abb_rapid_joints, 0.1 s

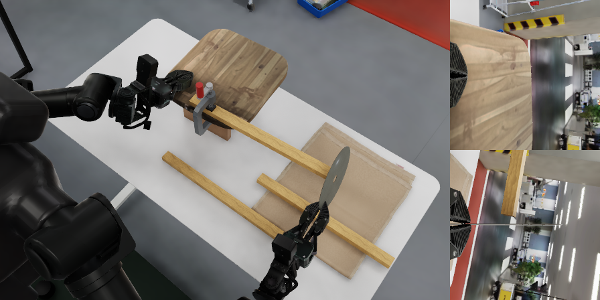R joints 11 -49 14 -76 -41 -39 2, 502 -452 171, 99 11 2, 11 -98 17, 2. L joints -29 30 -49 -109 54 22 57, 592 80 210, 94 -1 -33, -1 -100 0, 0. Camera -68 -611 1270, 41 35 -84, 64 -77 -1
T_ROB_R: MoveAbsJ [11.4,-49.3,14.4,-75.5,-40.8,-39.0,1.6], vmax, fine, tool0;
T_ROB_R: g_MoveTo 2.0;
T_ROB_L: MoveAbsJ [-29.3,29.7,-49.1,-109.0,53.5,22.2,56.5], vmax, fine, tool0;
T_ROB_L: g_MoveTo 0.0;

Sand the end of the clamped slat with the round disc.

T_ROB_R: MoveAbsJ [8.9,-42.8,14.9,-72.1,-46.7,-38.9,7.2], vmax, fine, tool0;
T_ROB_R: g_MoveTo 0.0;
T_ROB_L: MoveAbsJ [-29.2,29.8,-49.2,-109.0,53.9,22.6,56.5], vmax, fine, tool0;
